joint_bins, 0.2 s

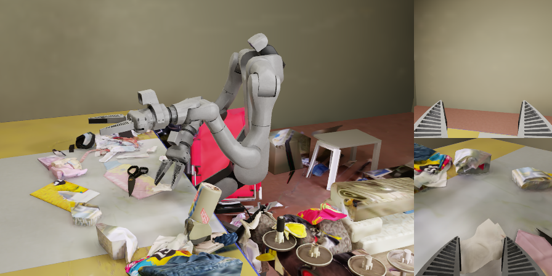R joints -65 -15 -53 -125 45 -70 -22, 143 235 65, 40 65 -65, 85 -52 0, 68. L joints 82 0 -21 -147 2 59 3, 341 483 398, 90 43 0, 43 -90 0, 119. Base. Camera 89 1746 810, -7 -94 -34, -100 8 0

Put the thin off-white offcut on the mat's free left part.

153 148 109 164 129 141 135 136 128 128 128 128 128 128 128 252 128 128 128
